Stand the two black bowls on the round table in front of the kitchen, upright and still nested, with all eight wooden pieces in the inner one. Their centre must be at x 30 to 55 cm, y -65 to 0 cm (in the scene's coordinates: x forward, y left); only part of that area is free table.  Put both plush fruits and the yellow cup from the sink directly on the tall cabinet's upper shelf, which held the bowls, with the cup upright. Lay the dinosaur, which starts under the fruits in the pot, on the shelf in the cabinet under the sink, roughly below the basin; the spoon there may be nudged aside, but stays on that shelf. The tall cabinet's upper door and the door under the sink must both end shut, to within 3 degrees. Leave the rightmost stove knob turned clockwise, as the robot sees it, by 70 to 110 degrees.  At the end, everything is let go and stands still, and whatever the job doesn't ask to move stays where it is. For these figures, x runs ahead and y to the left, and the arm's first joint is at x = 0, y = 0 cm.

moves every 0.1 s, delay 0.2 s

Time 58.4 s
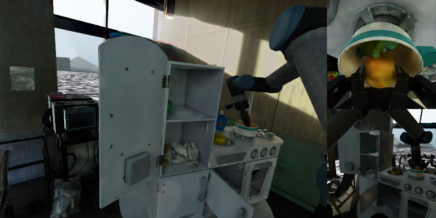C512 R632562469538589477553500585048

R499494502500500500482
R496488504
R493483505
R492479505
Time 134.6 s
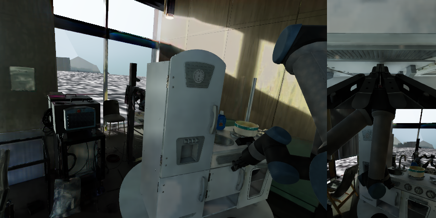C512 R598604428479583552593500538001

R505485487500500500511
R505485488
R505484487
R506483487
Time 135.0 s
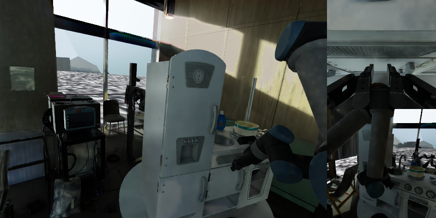C512 R599601425479583552593500538026

R505485488
R504489491
R503493493
R502496496
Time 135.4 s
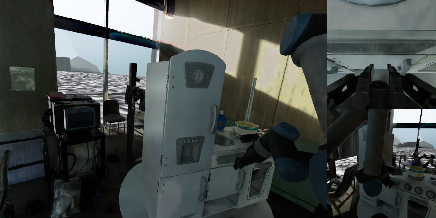C512 R600597422479583552593500538026

R501498497
R501499498
hold
hold
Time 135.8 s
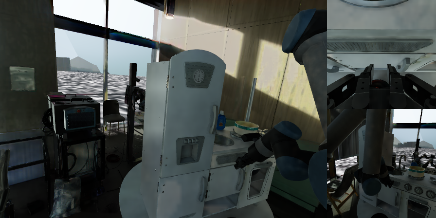C512 R601596422479583552593500538026

hold
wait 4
R523497511503501497500
R576491530510503489500
R630484542515505480500
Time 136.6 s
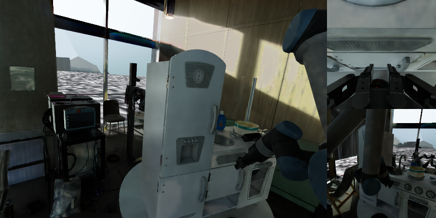C512 R601596421479583552593500538026

R620486537514504481500
R620486530512504480500
R584491517507503486500
R554495510504502491500
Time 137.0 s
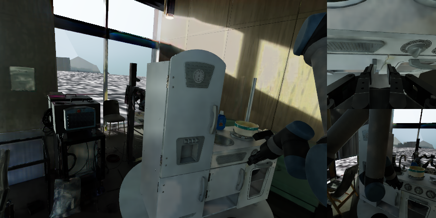C512 R627593430492578562593483534026

R531499505502502495500
R515501502
R508502501
R504502501
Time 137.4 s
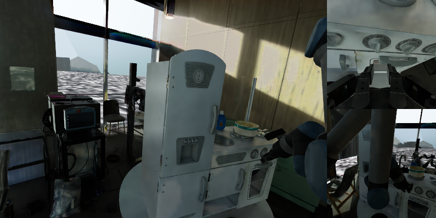C512 R639591433499576565592475531026

R502502501
hold
hold
hold
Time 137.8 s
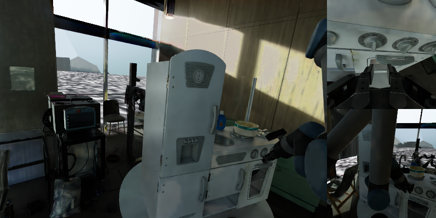C512 R640591433499576565592475531026

R516497510503498495500
R556491532509495485500
R597484549514492474500
R609481551515492470500
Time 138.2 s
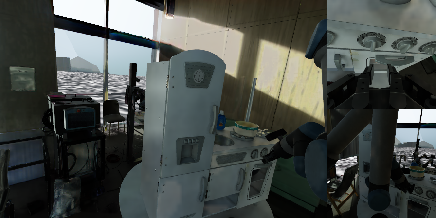C512 R643591434501576566591472531026

R589484539511494475500
R560489525507496483500
R534493513504498491500
R516496506502499496500
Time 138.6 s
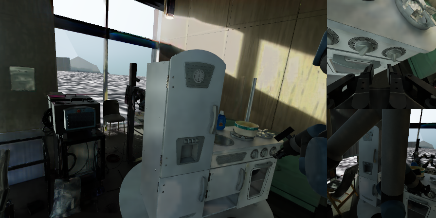C512 R666588446512566574580450532026

R507498502
R503499501
hold
hold
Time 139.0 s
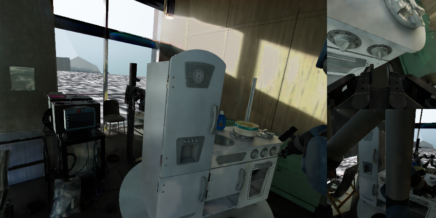C512 R670587447514565575578446532026

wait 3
R500504504
R501508508
R501511511
R502514514
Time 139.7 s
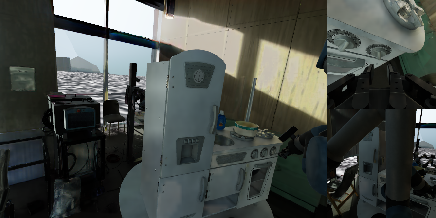C512 R670587448514564575578446532026

R502516516
R502514515
R502513513
R501512512
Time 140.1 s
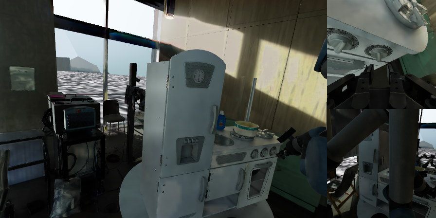C512 R671590451514564575578446532026

R501509509500500500493
R500506506500500500493
R500504503500500500493
R499502502
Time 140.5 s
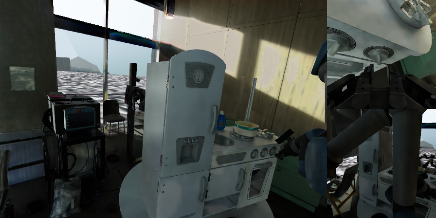C512 R671593454514564575578446532026

hold
hold
hold
hold
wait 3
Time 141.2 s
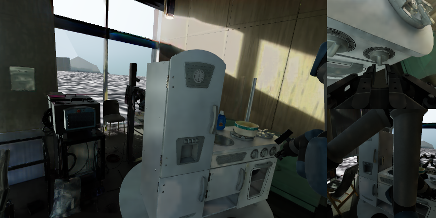C512 R671593454514564575578446532019

R500500499499500500492
R501500499499500500492
R500500500500500500492
hold
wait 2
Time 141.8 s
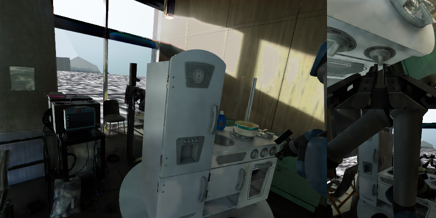C512 R671594454514565575578447532011

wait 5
R500500500498500503500
R500500499497500507500
R499501499494500514500
R499501499492500520500
R498501499490500525500
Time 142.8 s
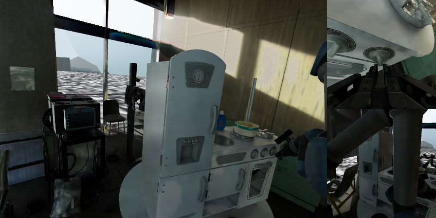C512 R671593454512566574580449532011

R498501499489500528500
R498500499488500529500
R498500498488500530500
R498499498488500530500
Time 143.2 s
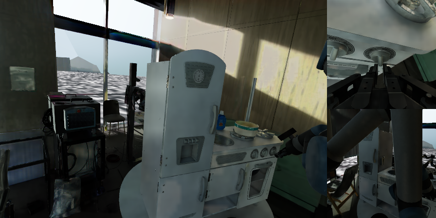C512 R670594454497573569588469536011

R498499498488501530500
R499499498487501530500
R499498498487501530500
R499498498487501530500
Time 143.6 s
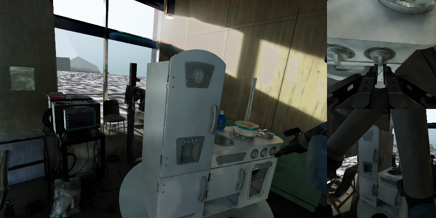C512 R669594454479576561592495538011

R499498498488500530500
R499498499488500530500
R499498499488500530500
R499497499488500530500
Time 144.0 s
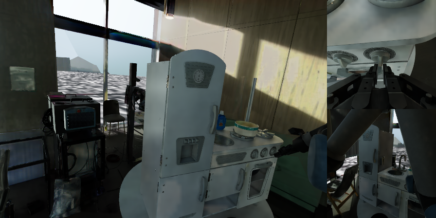C512 R669594453460575553590522537011

R499498498488501530500
R499498498488501530500
R499498498487501531500
R499499498487500531500
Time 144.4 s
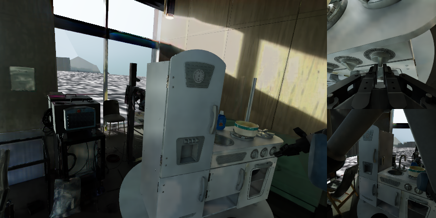C512 R668593453442567546582547534011

R499499498487500531500
R499499498489500527500
R499499499491500523500
R500500499493500516500
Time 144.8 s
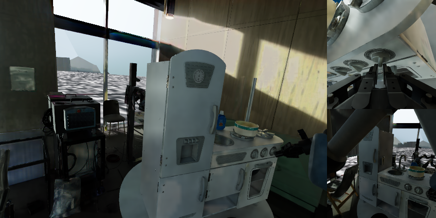C512 R668592453427555539567569528011

R500501499496500510500
R501501499497500506517
R501501499499500503517
R501501499499500502517
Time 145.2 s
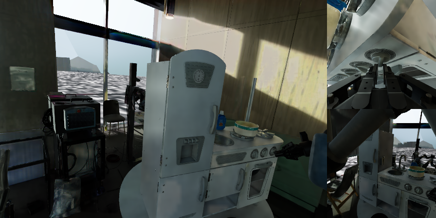C512 R667592453420548537558578524011

R501501499499500501517
R500502499
R500502499
hold
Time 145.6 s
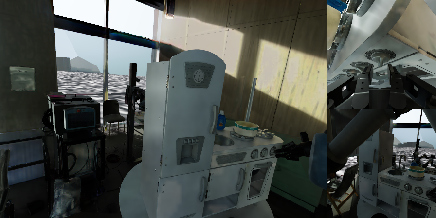C512 R668592453420547536557579523028

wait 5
R505497498
R509494496
R513492494
R516488492501500500540
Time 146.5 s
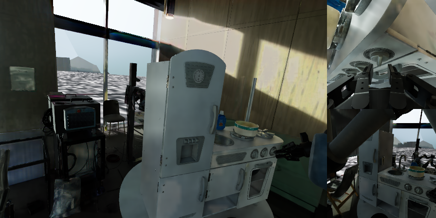C512 R668592452419547536557579523028

R518484492501500500540
R518482492501500500540
R516480491501500500540
R514478491501500499540
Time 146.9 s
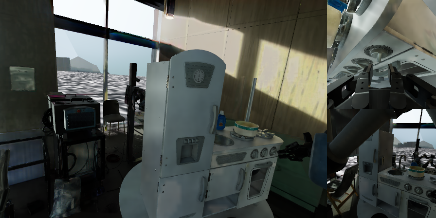C512 R672591450419547536556580522042

R512477491501500499529
R511476491501500499517
R510475491501500499516
R509475491
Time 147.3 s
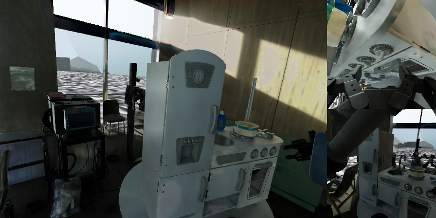C512 R675586448419547536556579523081

R506480493
R504486495
R502490497
R501494498
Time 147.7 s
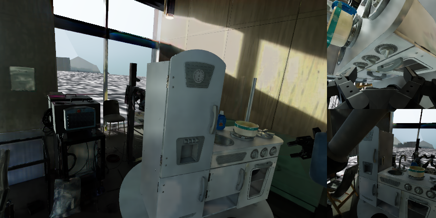C512 R677582446420547537557579523085

R500495499
R500496499
R500496500
R500497500
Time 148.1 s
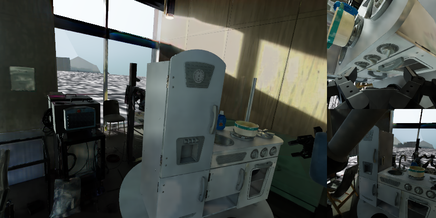C512 R677581446420547537557579523085

hold
hold
hold
hold
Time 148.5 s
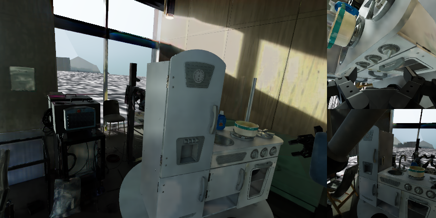C512 R677580446420547537557579523085

hold
hold
hold
hold
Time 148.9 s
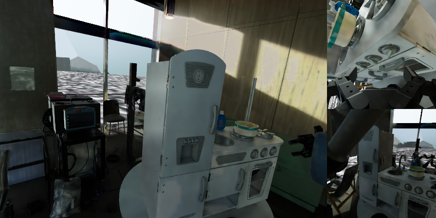C512 R677580446420547537557579523085

hold
hold
hold
hold
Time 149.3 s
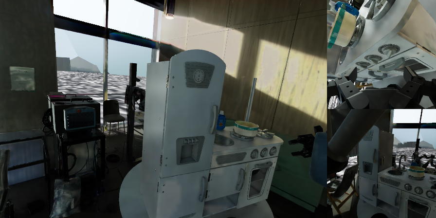C512 R677580446420547537557579523085

hold
hold
hold
hold
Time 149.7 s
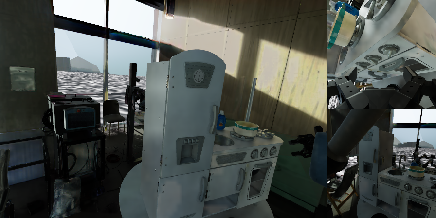C512 R677580446420547537557579523085

done
